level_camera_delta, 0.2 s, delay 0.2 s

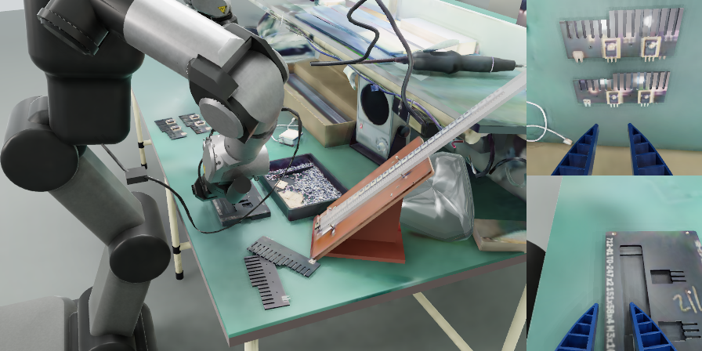R -122 681 1032, -24 68 69, 94 -1 33, 31. L -85 593 1545, 16 98 8, -45 0 90, 30. Camera 705, 0 52 86, 100 0 0

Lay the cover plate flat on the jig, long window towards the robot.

R516464478500508500502 L500500500500500500501
